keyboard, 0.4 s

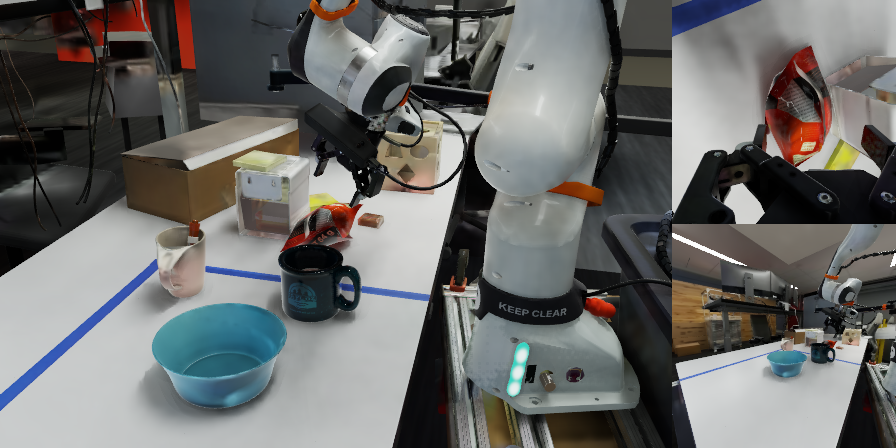R -2 422 1115, -34 90 28, -71 -44 55, 88. Camera 551, 0 40 92, 100 0 0

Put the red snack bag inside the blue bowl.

> d13 f7 w1 i3 q2 j1
